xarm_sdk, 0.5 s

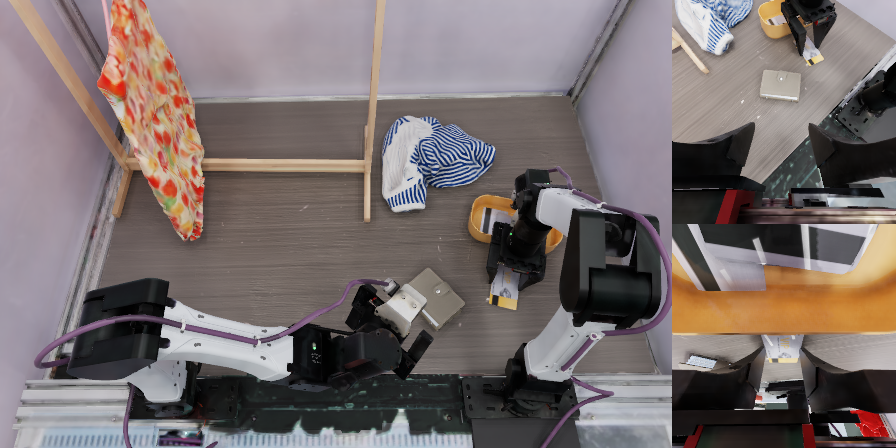R 234 -323 13, 0 0 -100, -27 -96 0, 54. L 104 -86 116, 63 -61 -48, -69 -72 1, 87. Camera -172 0 960, 50 2 -87, 0 -100 -3
right.set_servo_cartesian([233.5, -323.3, 12.6, 179.8, 0.1, -15.8])
right.set_gripper_position(522)
left.set_servo_cartesian([104.0, -86.3, 115.9, 178.9, -61.6, -43.0])
left.set_gripper_position(845)

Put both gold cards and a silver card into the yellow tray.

right.set_servo_cartesian([233.7, -322.5, 37.5, 180.1, -0.5, -16.0])
right.set_gripper_position(482)
left.set_gripper_position(850)
